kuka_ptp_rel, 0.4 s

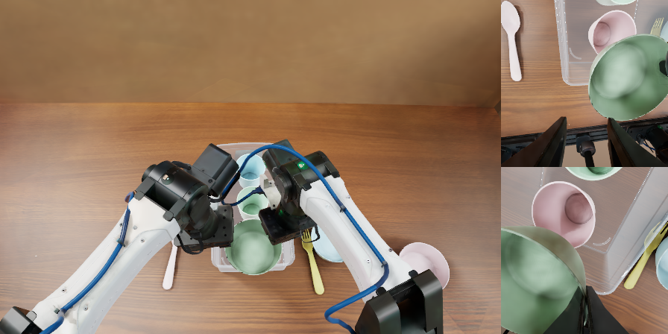R joints 24 105 93 -80 -10 1, 289 -86 156, -12 16 -98, 35 -92 -19, 4. L joints -36 99 100 -84 8 -36, 261 39 222, 0 -19 -98, 4 -98 19, 35. Camera 37 -8 933, 48 -2 -88, -1 -100 2

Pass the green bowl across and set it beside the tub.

R: PTP_REL {A1 0.03, A2 0.09, A3 0.02, A4 0.03, A5 0.02, A6 0.06}
R: GRIP(0.0)
L: PTP_REL {A1 0.00, A2 -0.04, A3 -0.03, A4 0.02, A5 0.05, A6 -0.11}
L: GRIP(36.0)
